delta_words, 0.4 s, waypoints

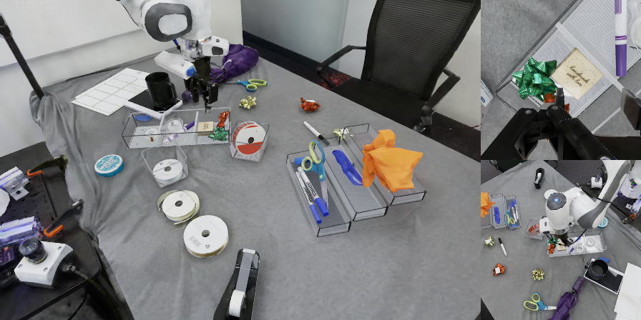R -149 504 814, -6 100 -4, -69 -1 72, 60. Camera 602, -4 67 74, 100 6 0

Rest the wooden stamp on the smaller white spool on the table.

R left 1 down 8 near 6 tipaway 1 cw 32 tipright 3 close 1
